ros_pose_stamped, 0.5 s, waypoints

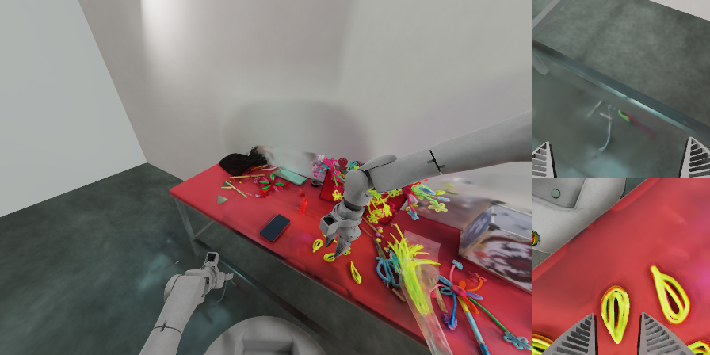R 434 -243 57, 0 0 -100, 92 38 0, 39. L 438 245 -195, 50 3 -87, 2 -100 -2, 119. Base. Camera 46 28 645, 83 1 -55, 3 -100 3
right_pose: {position: {x: 0.4338, y: -0.2427, z: 0.0569}, orientation: {x: 0.555, y: 0.832, z: 0.002, w: 0.001}}
right_gripper: {position: 0.0394}
left_pose: {position: {x: 0.4377, y: 0.2450, z: -0.1949}, orientation: {x: -0.966, y: -0.005, z: -0.259, w: 0.013}}
left_gripper: {position: 0.1192}
base: {forward: 0.0000, left: 0.0000, turn_left: 0.000}

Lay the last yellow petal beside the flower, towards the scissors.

right_pose: {position: {x: 0.4783, y: -0.2214, z: 0.0455}, orientation: {x: 0.432, y: 0.902, z: 0.004, w: 0.005}}
right_gripper: {position: 0.0407}
